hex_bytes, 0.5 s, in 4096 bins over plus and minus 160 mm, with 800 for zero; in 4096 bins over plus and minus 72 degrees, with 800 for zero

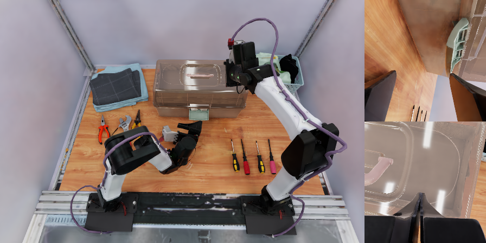R 181 622 559, -11 65 75, 99 -1 15, 0. L 54 799 428, 20 26 94, 19 -96 22, 80. Camera 854, -1 86 50, 100 2 0

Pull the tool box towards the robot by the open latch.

8038007FD800800800FFF8077F88058058057FB167
